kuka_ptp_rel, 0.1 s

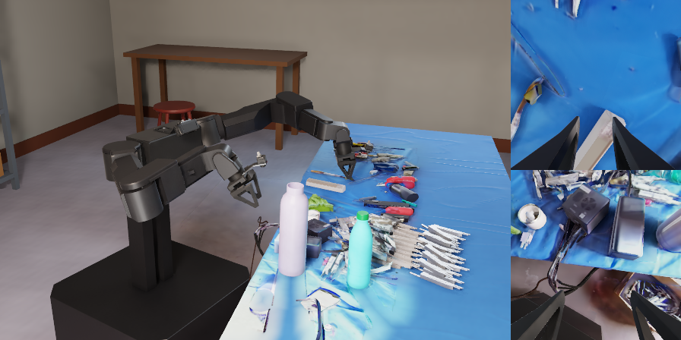R joints -93 35 80 -124 -84 -61 69, 551 -80 133, 54 28 -79, 46 -89 0, 67. L joints 108 -59 -111 86 105 58 -71, 598 455 60, 16 13 -98, 55 -84 -2, 34. Torso joints 260. Base. Camera 1444 -1367 798, -54 77 -34, 82 57 0

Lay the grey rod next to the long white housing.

R: GRIP(68.1)
L: PTP_REL {A1 -1.24, A2 2.14, A3 0.74, A4 -2.45, A5 0.77, A6 3.11, A7 0.82}
L: GRIP(34.6)
SET_base({forward 0.0, left 0.0, turn_left 0.06})
